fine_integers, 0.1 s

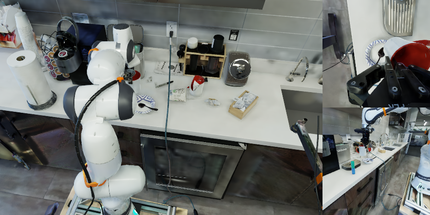R 591 102 211, 5 -1 -100, 100 0 5, 7. Camera -344 -265 1112, 65 14 -75, 20 -98 0
59132,10190,21061,21948,21898,435,684

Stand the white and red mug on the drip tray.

61017,14965,20439,20266,23262,627,0
